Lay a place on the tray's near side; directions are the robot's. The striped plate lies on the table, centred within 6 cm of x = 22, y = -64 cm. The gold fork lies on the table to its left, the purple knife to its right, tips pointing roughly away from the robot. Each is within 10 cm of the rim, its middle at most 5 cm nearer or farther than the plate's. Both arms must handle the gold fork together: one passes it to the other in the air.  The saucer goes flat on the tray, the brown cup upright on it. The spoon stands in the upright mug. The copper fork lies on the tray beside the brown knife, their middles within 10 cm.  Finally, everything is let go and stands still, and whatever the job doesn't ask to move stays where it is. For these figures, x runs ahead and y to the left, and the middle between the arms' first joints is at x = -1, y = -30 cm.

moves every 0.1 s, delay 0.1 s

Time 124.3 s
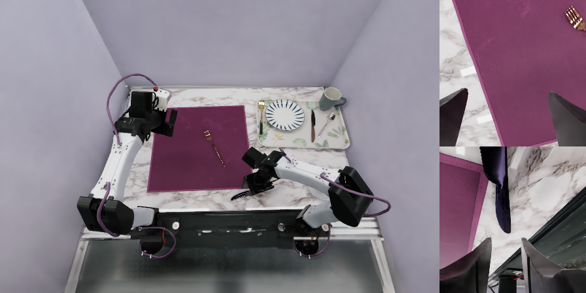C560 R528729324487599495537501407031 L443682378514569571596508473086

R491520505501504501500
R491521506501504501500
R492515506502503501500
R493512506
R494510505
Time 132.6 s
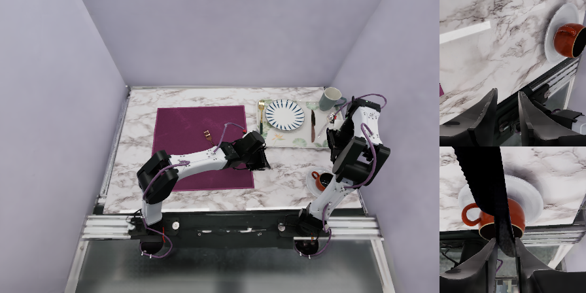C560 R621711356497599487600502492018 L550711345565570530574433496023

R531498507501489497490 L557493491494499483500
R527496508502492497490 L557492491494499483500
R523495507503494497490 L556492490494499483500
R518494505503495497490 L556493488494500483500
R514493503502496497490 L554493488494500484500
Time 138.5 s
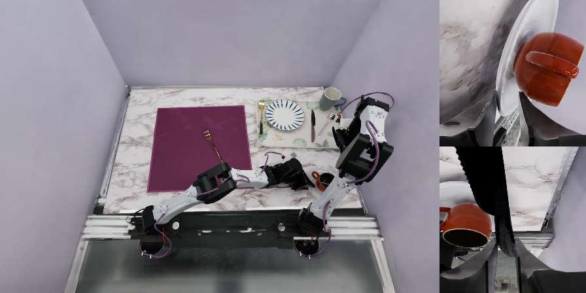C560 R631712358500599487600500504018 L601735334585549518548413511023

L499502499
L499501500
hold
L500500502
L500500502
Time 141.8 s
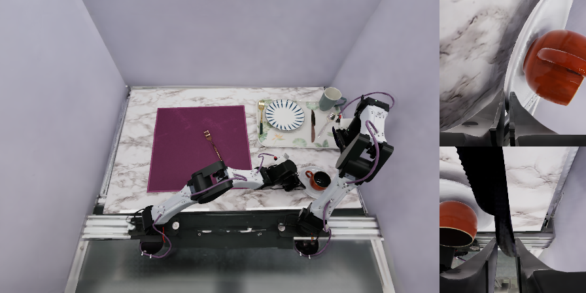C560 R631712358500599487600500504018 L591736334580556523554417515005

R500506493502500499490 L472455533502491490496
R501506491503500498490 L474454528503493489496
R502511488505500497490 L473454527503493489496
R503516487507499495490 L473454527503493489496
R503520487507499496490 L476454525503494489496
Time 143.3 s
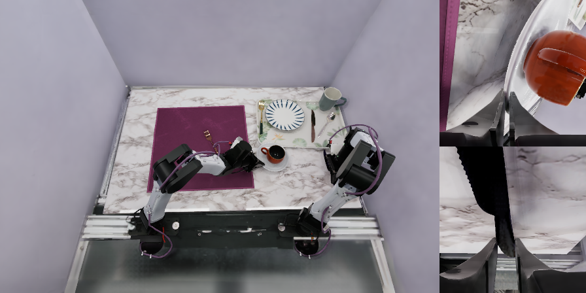C560 R626734340498599485600502503018 L547732360568558544549419532005

R505512504 L473462523506498491496
R505512503501499499490 L476464520506499491496
R504509502 L474464521506499491496
R505507502 L473464521506499491496
R504506502 L476465520506500491496
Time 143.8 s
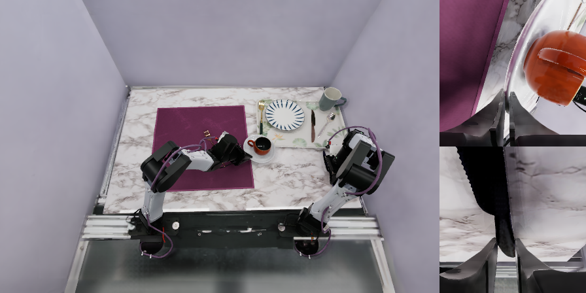C560 R627737340499599487600501503018 L533730369564558550546419536005

R503506501 L474465521506500492496
R503506501 L474465521506500492496
R503506501 L476466518506501492496
R502506501 L474467519506500492496
R502504501 L473469520506500493496
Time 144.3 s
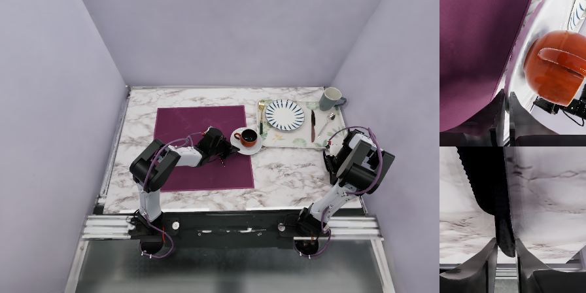C560 R627738340499599487600501503018 L518728377560557555542418539005

R501502501 L476471517506501493496
L474471519506500494496
L472471519506500494496
L475471517506501494496
L472473518505501494496
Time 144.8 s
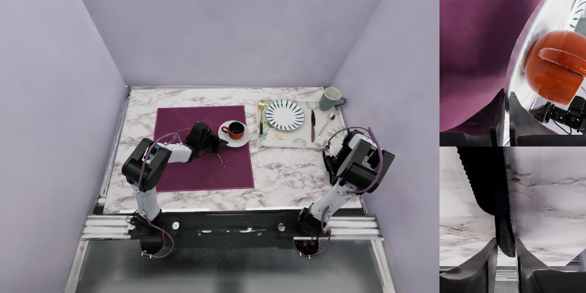C560 R627739340499599487600501504018 L504727385556556561538417542005

L472475518505501495496
L474477515504501495496
L477477513504501495496
L483478510504502495496
L489477507504504495496
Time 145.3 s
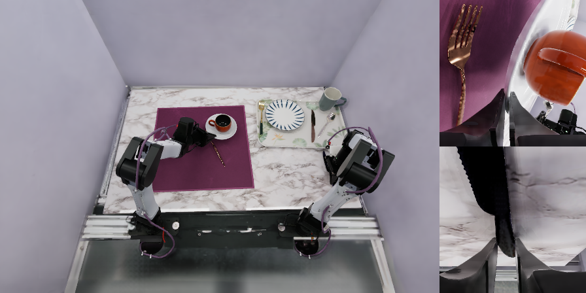C560 R627739341500599487600501504018 L490726393551555566534417544005

L493478506504504496496
L495478505504505496496
L499478503504505496496
L500478504504505496496
L501477504504505495496
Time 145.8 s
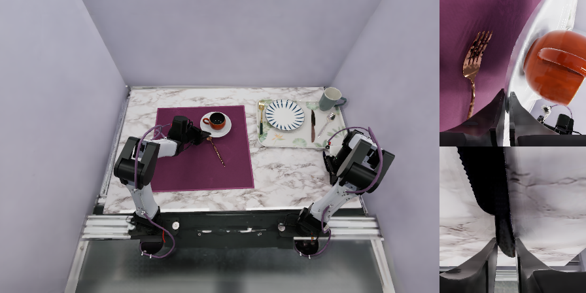C560 R627739340500599487600501504018 L485726396549555568533417544005

L500477505504504495496
L499477506504504495496
L499477507504504496496
L502477505504504496496
L505477504504505496496
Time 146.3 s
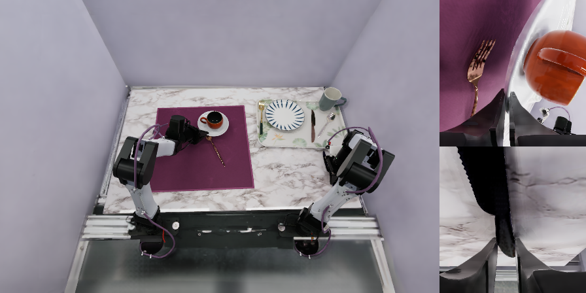C560 R627739340500599487600501504018 L482726397548555568532417545005

L508477503505506496496
L508476503505506496496
L508476503505506495496
L508476504505505495496
L508477504505505496496
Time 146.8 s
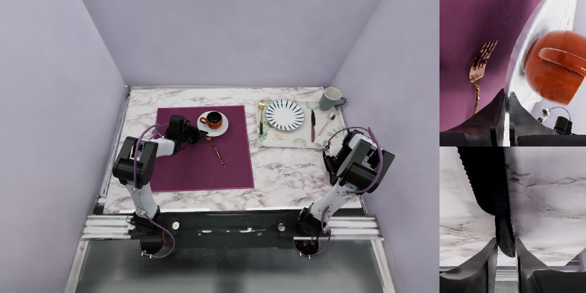C560 R627739340500599487600501504018 L482726397549555568532417545005

L506478505504504497496
L504483503504502497496
L501492501
L499502499
L499506499
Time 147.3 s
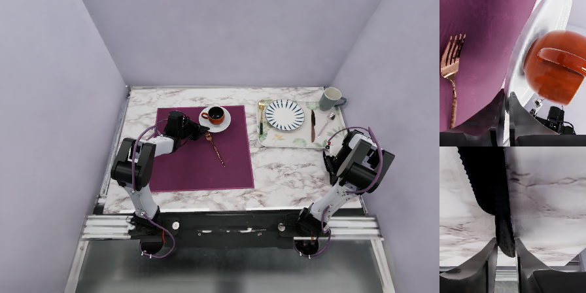C560 R627739340500599487600501504018 L484718398554549568530413539005

L499507499
L499507499
L499507499
L499507499
L499507499
L499507499
L499506499
L499505500
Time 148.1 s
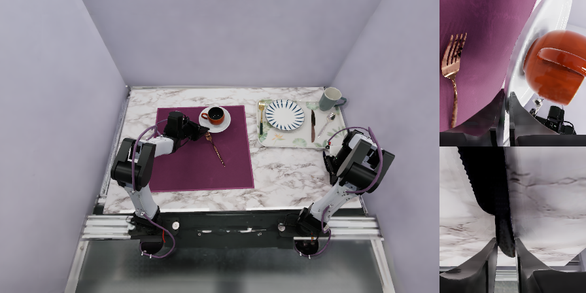C560 R627739340500599487600501504018 L484719398554549568530413539005

L499504501
L499504501
L499504501
L500504500
L500503500
hold
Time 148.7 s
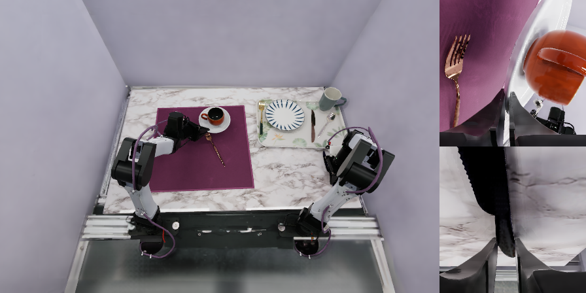C560 R627739340500599487600501504018 L483720398553550569530413540005

hold
R500500500500500499514
R500500500500500499513
R500500500500500500513
R500500499
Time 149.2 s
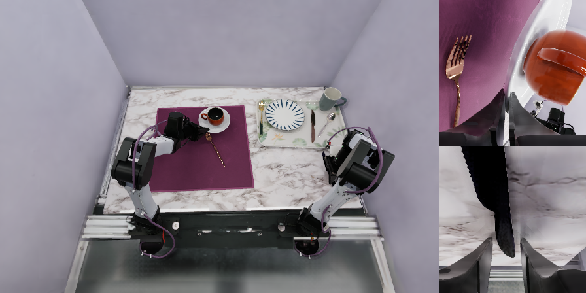C560 R628739340500599487600501504030 L483720398553550569530413540005

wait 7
R501490501501499498500
R502481502501498497500
R500473503502496494500
R498466503502494491500
R490467516505490487500
R482472526506488484500
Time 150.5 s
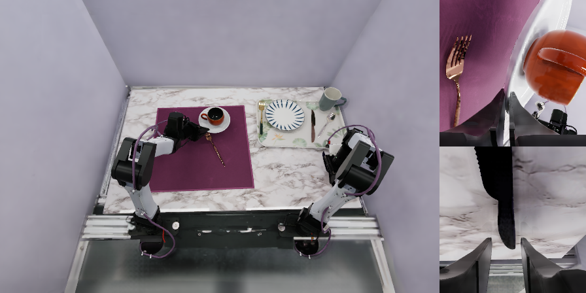C560 R627734341504599488600497507030 L483720398553550569530413540005

R484482523505491487500
R482488525505492487500
R483490526507493486500
R483490529508493485500
R478489534509490484500
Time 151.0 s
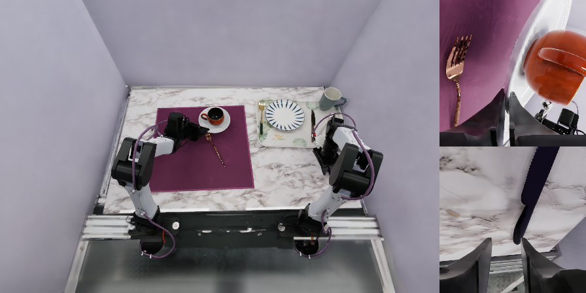C560 R618730350519598493595483525030 L483720398553550569530413540005

R477489535510490484500
R481488533510492485500
R481488536510492485500
R481487538511492484500
R481487540511492485500
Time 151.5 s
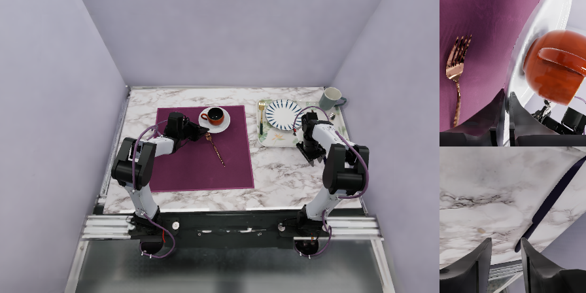C560 R606728360533594504586468541030 L483720398553550569530413540005

R479488543512491485500
R478488545513491485500
R479487545514492486500
R477486546516492487500
R476485547517492488500
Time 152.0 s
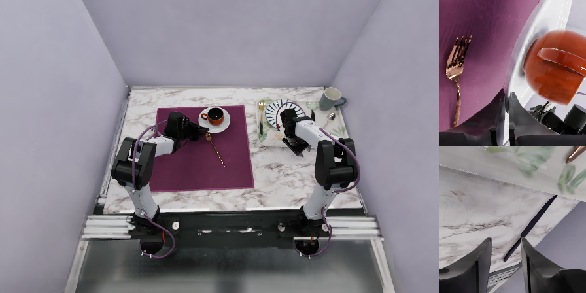C560 R596727373545588517572453551030 L483720398553550569530413540005

R475485547519492488500
R473485549519492489500
R472484549520491489500
R473483549519491489500
R472482550520490489500
